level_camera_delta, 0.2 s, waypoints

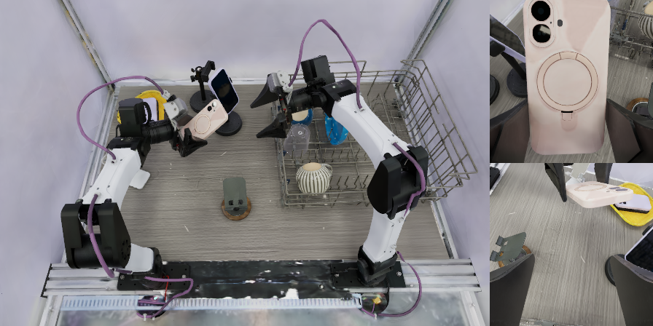R 25 693 536, -96 24 -14, -18 -17 97, 86. L -146 748 538, 86 26 45, 44 6 -89, 76. Camera 968, -1 87 50, 100 1 0

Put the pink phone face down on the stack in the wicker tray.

R488496550501528498501 L453497515484475501459
